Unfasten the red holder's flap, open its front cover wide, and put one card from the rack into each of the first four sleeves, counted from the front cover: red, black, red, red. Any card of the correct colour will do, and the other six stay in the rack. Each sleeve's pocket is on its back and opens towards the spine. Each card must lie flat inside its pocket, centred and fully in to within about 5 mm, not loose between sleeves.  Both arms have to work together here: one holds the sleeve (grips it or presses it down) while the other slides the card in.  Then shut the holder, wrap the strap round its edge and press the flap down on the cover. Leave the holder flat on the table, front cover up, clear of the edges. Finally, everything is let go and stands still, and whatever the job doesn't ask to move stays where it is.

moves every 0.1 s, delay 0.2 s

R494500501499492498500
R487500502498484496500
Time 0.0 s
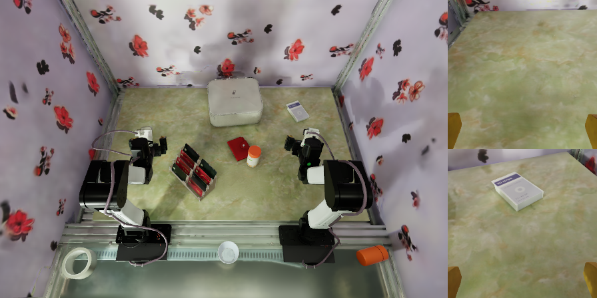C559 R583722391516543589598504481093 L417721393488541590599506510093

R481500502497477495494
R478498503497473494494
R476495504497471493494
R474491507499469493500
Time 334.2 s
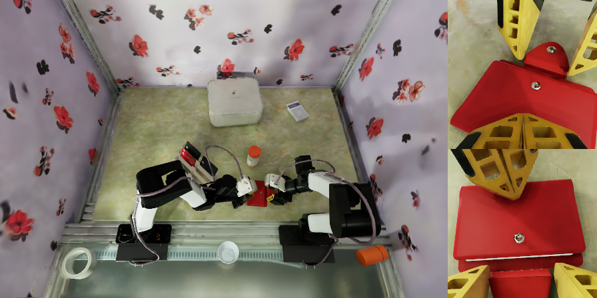C559 R542737336431572507512501599052 L528736336583550525528501404000

R508512488495501494500 L497505499
R508512488495501494500 L497505499
R517501486495500497500 L497505499
R526490486495499500500 L497505499
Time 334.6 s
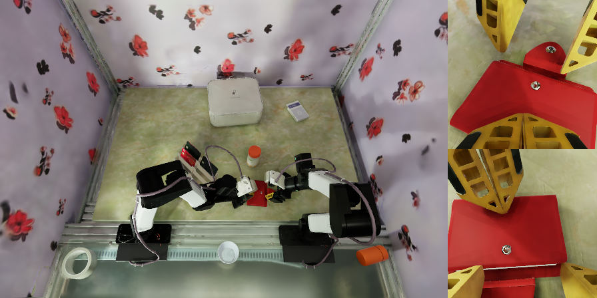C559 R541735339429570510512498599057 L528736336583550525529501404000

R532485486496498503500 L497505499
R528483487498495504500 L497505499
R519486484498492505500 L497505499
R510488482498492506500 L497505499
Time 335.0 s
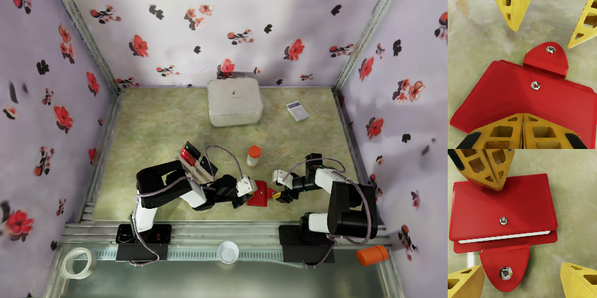C559 R550734338431571512516500599057 L528736336583550525528501404000

R502490484482508508500 L497505499
R498492488466525509500 L497505499
R496493491452539509500 L497505498
R497493493444548509500 L497505498
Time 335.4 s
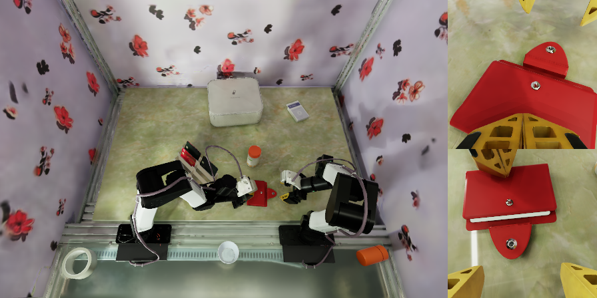C559 R555732336429570509518506598057 L528736336583550525528501404000

R497493495440553509495 L497505499
R497494496438555509495 L497505499
R497494496437556509492 L497505499
R497494496436557509492 L497505499
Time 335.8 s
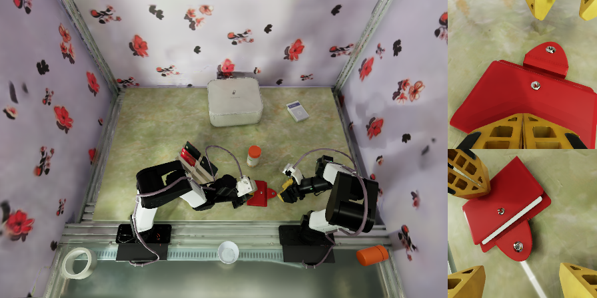C559 R554732335428569508557553562053 L528736336583550525528501404000

R494497497452542507495 L497505499
R491500497469526506500 L497505499
R490502497483514504500 L497505499
R489504498491507503500 L497505499
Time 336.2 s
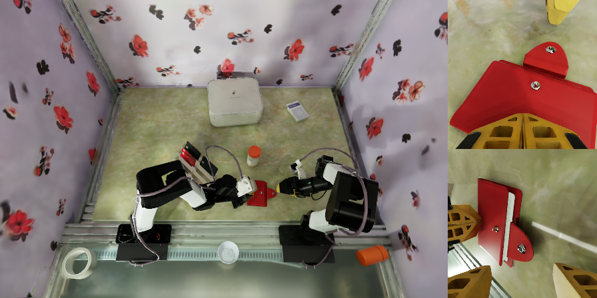C559 R554731335428568508569573502045 L528736336583550525528501404000

R492504497495504503500 L497505499
R494505498497502503500 L497505498
R495506498498501502500 L497505498
R494508497 L497505499
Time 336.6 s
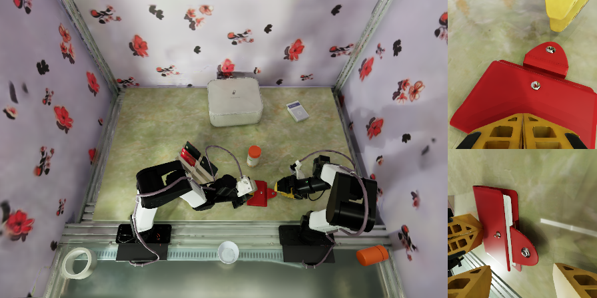C559 R552732335427568508568573494045 L528736336583550525528501404000

R495506497 L497505499
R496504497 L497505499
R497502497 L497505499
R497501496 L497505499
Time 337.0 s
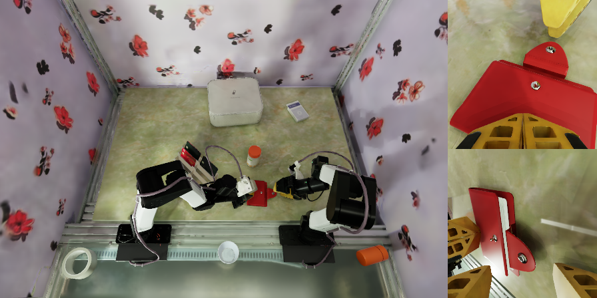C559 R552734336427568508568573493045 L528736336583550525528501404000

R496501495 L497505499
R496501495 L497505499
R497501496 L497505499
R498500498 L497505499
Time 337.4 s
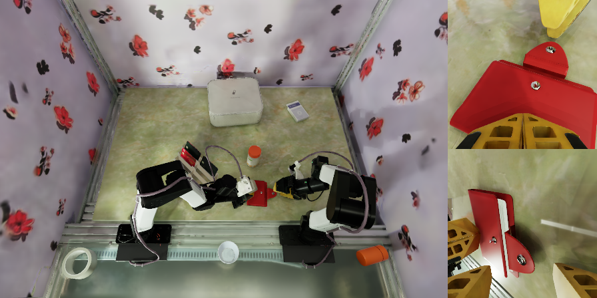C559 R551734335427568508568573493045 L528736336583550525528501404000

L497505499
L497505499
L497505499
L497505499
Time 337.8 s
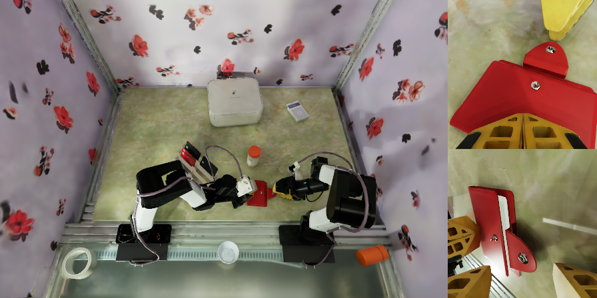C559 R551734335426567507567574492045 L528736336583550525528501404000

L497505499
R498503500 L497505499
R496507500500498500500 L497505499
R491506501 L497505499
R487504503 L497505499
R487497503 L497505499
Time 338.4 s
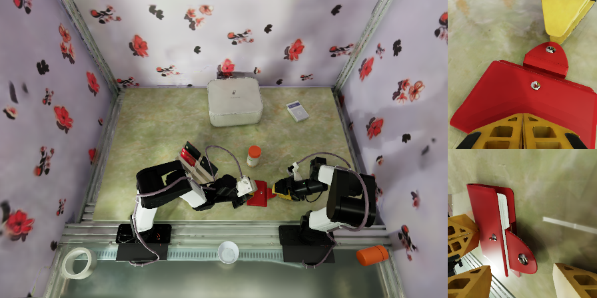C559 R549735334425566505566575493045 L528736336583550525528501404000

R489492503 L497505499
R491487504501502498500 L497505499
R491483506502502498500 L497505499
R488483506501503498500 L497505499
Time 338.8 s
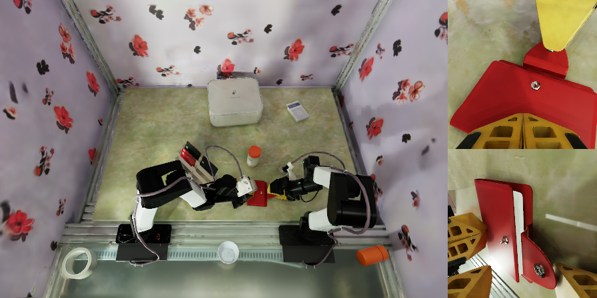C559 R545734334425566503566575494045 L528736336583550525528501404000

R485484507501503498500 L497505499
R484489508501503498500 L497505499
R485494511502504498500 L497505499
R490497513503504498500 L497505499
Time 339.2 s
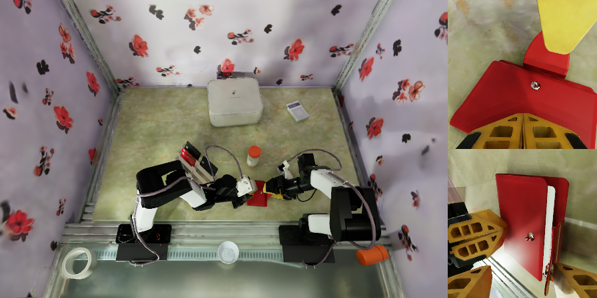C559 R539730333425566502566575494045 L528736336583550525528501404000

R492500512503504499500 L497505499
R492502512505503500500 L497505499
R491503511506502500500 L497505499
R493502511506501500500 L497505499
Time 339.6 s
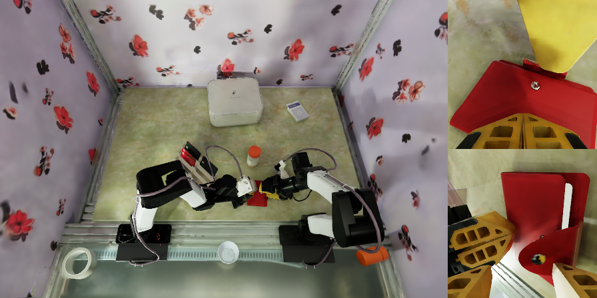C559 R536730333426567501567574490045 L528736336583550525528501404000

R496504512505502499500 L497505499
R499506512505502499500 L497505499
R500509510504502499500 L497505499
R500509509505501498500 L497505499
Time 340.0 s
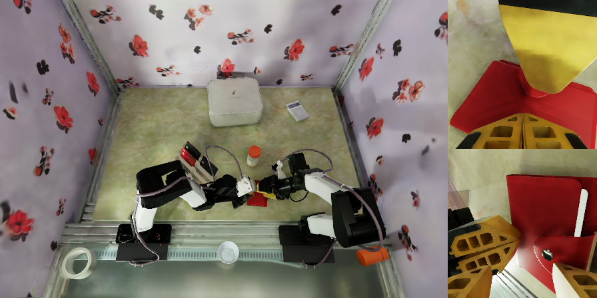C559 R534731334425566502566575490045 L528736336583550525528501404000

R501508509506500498500 L497505499
R501507509506500498500 L497505499
R501507509506500497500 L497505499
R501507509506500497500 L497505499
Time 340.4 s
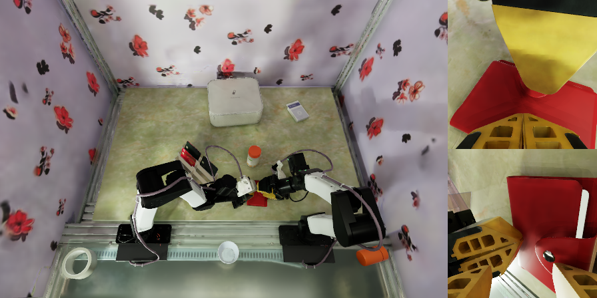C559 R533731334424565502565575489045 L528736336583550525528501404000

R502507509506500497500 L497505499
R502508509506500497500 L497505499
R502508509506500497500 L497505499
R502507509507500497500 L497505499
R502507509507500497500 L497505499
R502508509506500497500 L497505499
R502509508506500497500 L497505499
R502508509506500497500 L497505499
R502507509506500497500 L497505499
R506495507506500497500 L493491499
R510481505506500497500 L490478498
R522471504506500497500 L482466494
R532460505506500497500 L478454490
R539456503505499497500 L480443491502500495520
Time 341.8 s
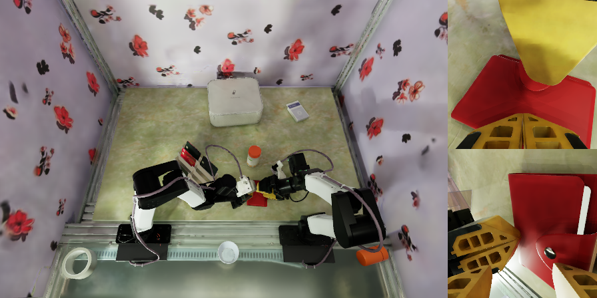C559 R534729334424565503565575490045 L525737335580555524528500404000

R539457494502496498500 L489427495505500488520
R525470487500494499500 L505427503507500483512
R511482484499493500500 L514438507508500482500
R501492484498493500500 L519451509508500483500
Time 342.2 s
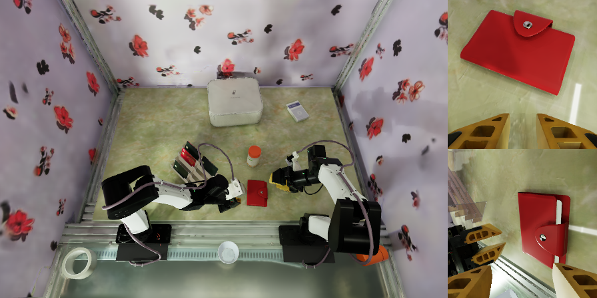C559 R546717338427567511566574490045 L512733330572566520528498404020

R501494491499496500500 L521454510508500483500
R501494497 L524450512509500481500
R502494499 L526448512509500479500
R501495501 L526448512509500479500
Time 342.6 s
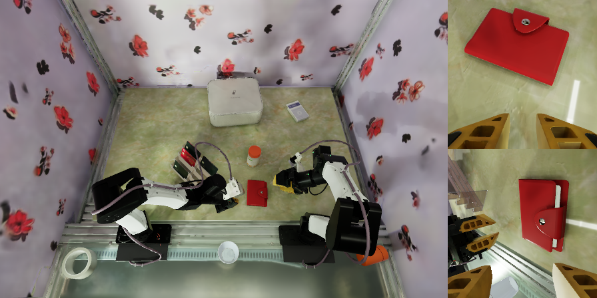C559 R547715334426567506566574492045 L510732328570569519528498404020

R501496502 L525451512509500480500
R501498501 L523459511508500483500
L520468510506500486500
L516475508505500489500
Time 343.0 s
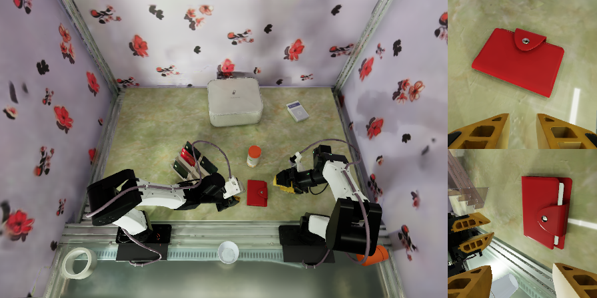C559 R547714334426567505567574494045 L512726329575563521528499404020

L511482506504500491500
L507487504503500494500
L504492503502500496500
L502496502
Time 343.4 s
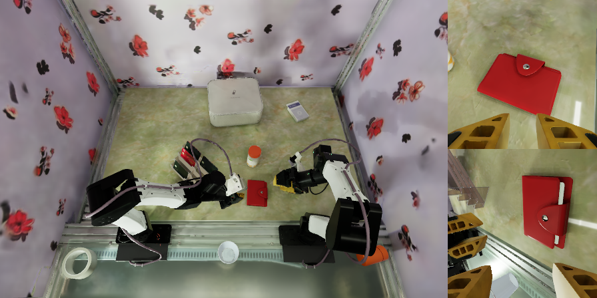C559 R547714334426567505567574494045 L516721331580556523528500404020

L501498501
hold
hold
hold
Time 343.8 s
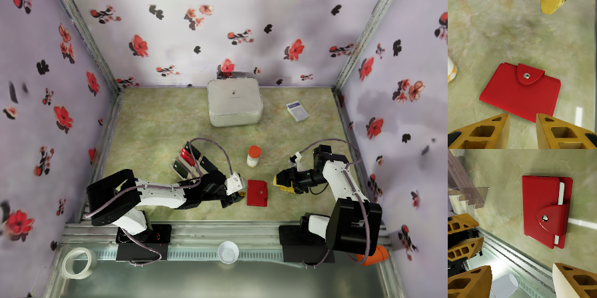C559 R548714334426567505566574494045 L517719331582553524528500404020

hold
hold
hold
hold
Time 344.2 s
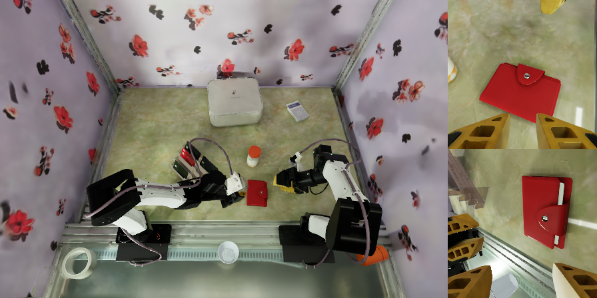C559 R548714334426567505566574494045 L517719331582553524528500404020

hold
hold
hold
hold
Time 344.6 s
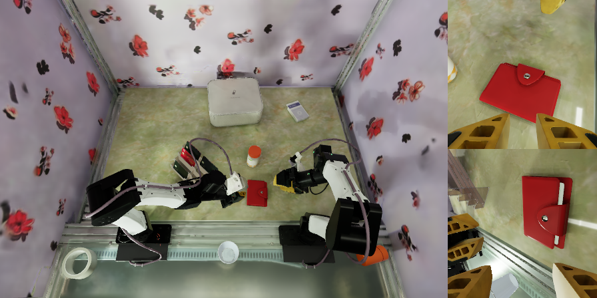C559 R548714334426567505567574494045 L517719331582553524528500404020

hold
hold
hold
hold
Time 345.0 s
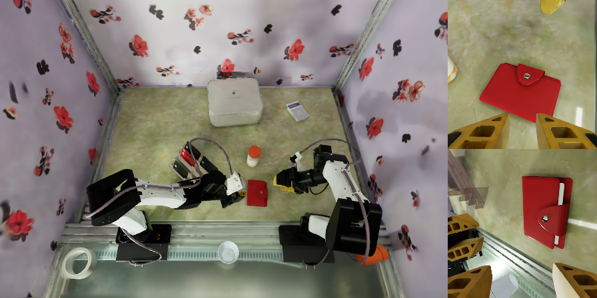C559 R548714334426567505567574494045 L517719331582553524528500404020

done
